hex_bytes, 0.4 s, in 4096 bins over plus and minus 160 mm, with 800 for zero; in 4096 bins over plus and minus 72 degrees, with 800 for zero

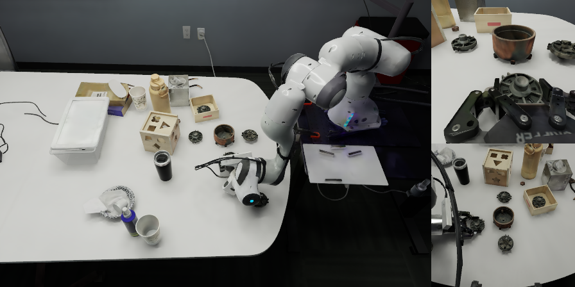R 71 1125 849, -19 40 90, 98 0 21, 70. Camera 1140, 0 77 64, 100 0 0

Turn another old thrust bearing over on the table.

9C070475F8247C9B1BA8B
